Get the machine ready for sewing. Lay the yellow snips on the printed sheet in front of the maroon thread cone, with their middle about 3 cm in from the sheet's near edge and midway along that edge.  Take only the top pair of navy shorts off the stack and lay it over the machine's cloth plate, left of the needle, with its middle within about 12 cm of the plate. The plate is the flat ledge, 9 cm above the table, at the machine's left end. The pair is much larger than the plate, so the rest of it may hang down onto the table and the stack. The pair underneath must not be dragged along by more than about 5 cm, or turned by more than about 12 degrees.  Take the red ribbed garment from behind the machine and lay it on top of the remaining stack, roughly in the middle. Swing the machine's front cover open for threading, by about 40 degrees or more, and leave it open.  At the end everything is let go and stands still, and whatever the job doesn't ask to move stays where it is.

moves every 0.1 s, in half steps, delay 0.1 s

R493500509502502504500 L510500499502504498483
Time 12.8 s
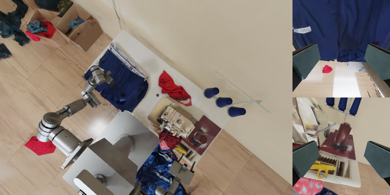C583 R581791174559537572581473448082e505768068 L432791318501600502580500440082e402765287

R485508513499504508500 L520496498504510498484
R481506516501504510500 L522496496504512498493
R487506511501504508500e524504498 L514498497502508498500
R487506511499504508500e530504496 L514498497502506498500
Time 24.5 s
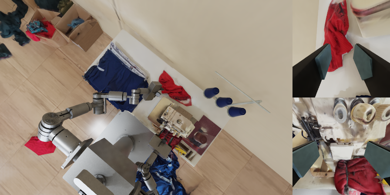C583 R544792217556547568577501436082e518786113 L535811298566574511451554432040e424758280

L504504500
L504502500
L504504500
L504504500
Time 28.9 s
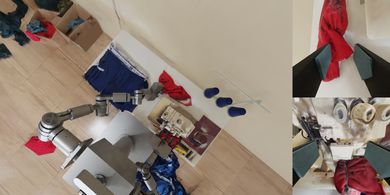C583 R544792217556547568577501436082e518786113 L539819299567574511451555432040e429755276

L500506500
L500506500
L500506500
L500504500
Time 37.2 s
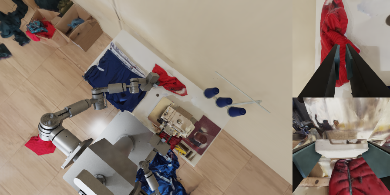C583 R545805218560534573577501436074e525786107 L529816317565575509446555436009e424750287

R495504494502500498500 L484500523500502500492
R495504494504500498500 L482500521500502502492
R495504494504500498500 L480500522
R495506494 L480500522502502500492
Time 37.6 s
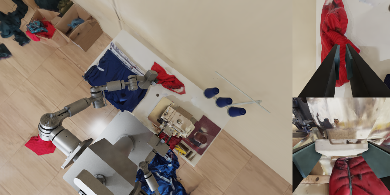C583 R544806217560532573577501436074e525786106 L526816321565575509445555436009e422749290

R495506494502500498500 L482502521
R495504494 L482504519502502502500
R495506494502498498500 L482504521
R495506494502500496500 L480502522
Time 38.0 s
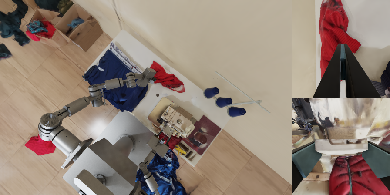C583 R543807216561530574577502436074e525785104 L523817325565576509444555438000e420749292

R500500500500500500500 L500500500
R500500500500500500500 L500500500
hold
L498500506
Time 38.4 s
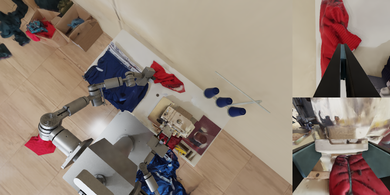C583 R543807215561529574577501436074e525785104 L521816327565576509444555438000e419749292

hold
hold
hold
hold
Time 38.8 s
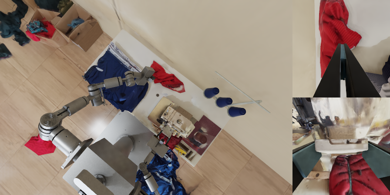C583 R543807215561528574577501436074e525785104 L521817328564576509444555438000e418749293

R498502498 L492490497500500500540
R498504498 L484480497500500500540
R496504498 L480480498500500500532
R496502496 L482482499500500500512
R498502498500498498514 L482482499500498500500
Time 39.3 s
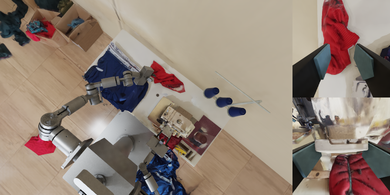C583 R542808215561528574577501436074e525785104 L518812327565576509444555438043e413751295

R500502500502498498508 L480480496498496502500
L480482494498496502500
L480482494498496500500
L478482494498494502500
